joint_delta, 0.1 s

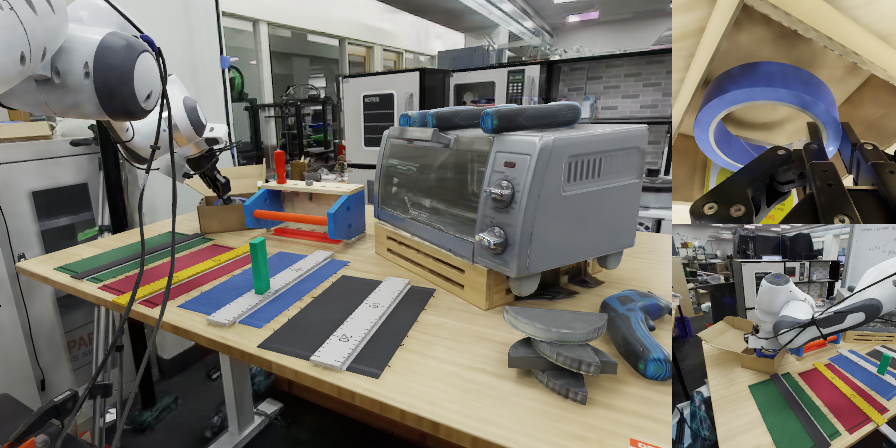R joints 27 67 11 -47 -32 136 64, 773 453 67, 47 4 -88, 25 95 18, 15. Camera -16 -410 305, 81 52 -28, 53 -85 -5

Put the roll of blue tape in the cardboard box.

R503505489486494537527485
